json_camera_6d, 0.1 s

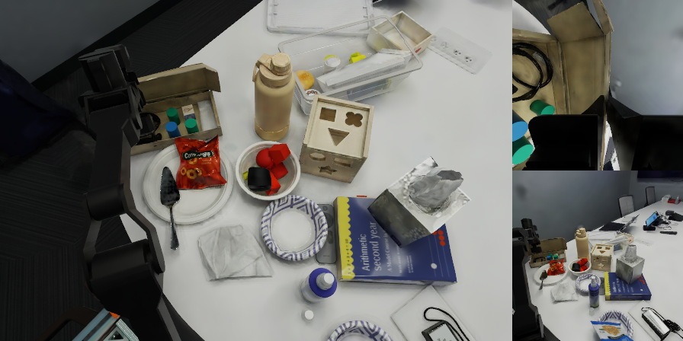R -285 -195 742, -22 -50 84, -17 -83 -53, 2. Camera 761, 0 -43 -90
{"arm": {"position": [-0.285, -0.195, 0.742], "rotation": [-0.961, 0.257, -0.100, -0.166, -0.828, -0.535], "gripper": 0.002}}

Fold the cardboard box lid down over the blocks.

{"arm": {"position": [-0.281, -0.182, 0.739], "rotation": [-0.961, 0.259, -0.097, -0.174, -0.840, -0.514], "gripper": 0.001}}
